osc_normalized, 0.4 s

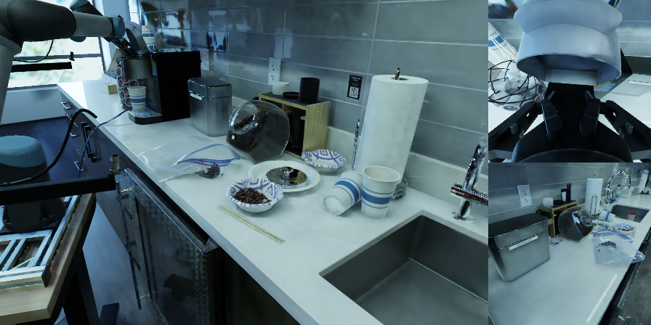R 247 799 318, 63 33 -71, 46 -89 0, 61. Camera 391 -888 460, 22 89 -40, 97 -23 1

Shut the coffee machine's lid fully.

[-0.077, -0.041, 0.089, 0.000, 0.000, 0.000, -0.43]
